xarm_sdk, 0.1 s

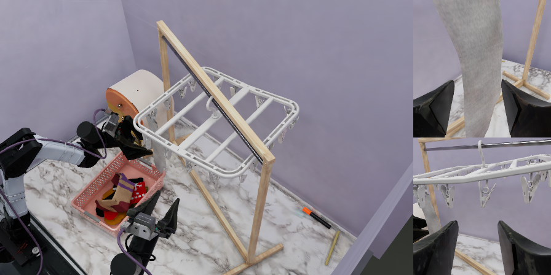R 270 -181 462, 85 29 43, 32 -95 0, 50. L 449 89 298, 50 -80 33, -85 -52 2, 61. Camera -86 -638 1371, 48 43 -76, 67 -74 0
right.set_servo_cartesian([270.0, -181.4, 461.7, 0.2, -64.3, -161.4])
right.set_gripper_position(477)
left.set_servo_cartesian([448.6, 89.5, 297.5, 3.1, -70.7, 118.6])
left.set_gripper_position(581)

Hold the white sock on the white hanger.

right.set_servo_cartesian([270.0, -181.4, 461.7, 0.3, -64.4, -161.5])
right.set_gripper_position(482)
left.set_servo_cartesian([462.5, 73.2, 291.1, 3.0, -71.1, 120.1])
left.set_gripper_position(591)
